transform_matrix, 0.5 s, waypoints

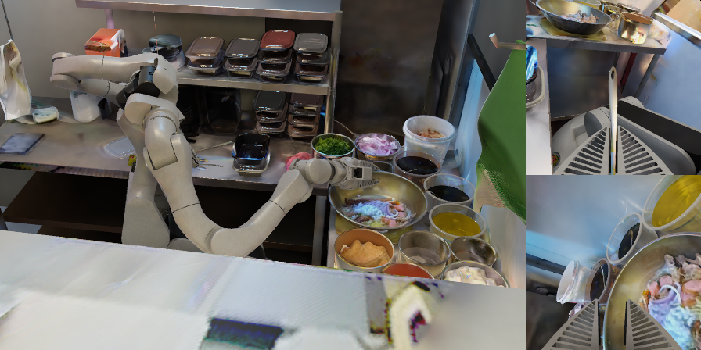R 672 -60 202, 79 44 -43, -12 -57 -81, 31. L 80 236 108, 57 -61 -54, -58 -77 26, 7. Camera 105 -1482 1219, 11 82 -56, 99 -13 0
right matrix: 0.600 -0.122 0.790 0.672 -0.696 -0.567 0.440 -0.060 0.395 -0.814 -0.426 0.202; gripper: 0.031
left matrix: 0.576 -0.583 0.573 0.080 -0.170 -0.771 -0.613 0.236 0.800 0.256 -0.543 0.108; gripper: 0.007

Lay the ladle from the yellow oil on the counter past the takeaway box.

right matrix: 0.311 -0.264 0.913 0.791 -0.831 -0.541 0.126 -0.076 0.461 -0.798 -0.388 0.163; gripper: 0.032
left matrix: 0.719 -0.368 0.590 0.037 -0.160 -0.913 -0.375 0.328 0.677 0.176 -0.715 0.072; gripper: 0.000
